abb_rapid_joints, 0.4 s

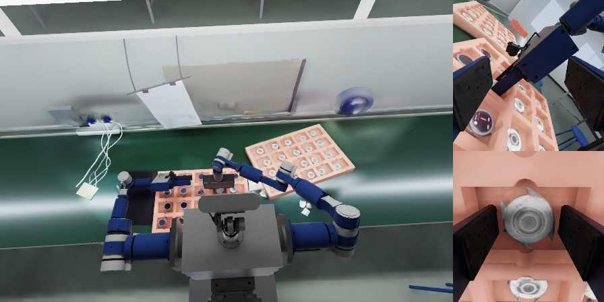R joints -36 113 26 -50 36 93 63, 359 38 33, 6 0 -100, -2 -100 0, 51. L joints -95 -71 95 -86 -109 87 46, 375 191 148, 0 -100 0, -71 1 71, 63. Camera -169 10 1285, 53 -2 -85, -6 -100 -2
T_ROB_R: MoveAbsJ [-36.1,113.0,26.0,-49.8,35.7,92.9,63.3], vmax, fine, tool0;
T_ROB_R: g_MoveTo 51.2;
T_ROB_L: MoveAbsJ [-94.9,-71.5,95.0,-85.6,-109.1,86.6,45.8], vmax, fine, tool0;
T_ROB_L: g_MoveTo 63.5;

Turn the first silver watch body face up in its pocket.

T_ROB_R: MoveAbsJ [-36.1,113.0,25.9,-49.7,35.7,92.7,63.3], vmax, fine, tool0;
T_ROB_R: g_MoveTo 27.6;
T_ROB_L: g_MoveTo 62.0;
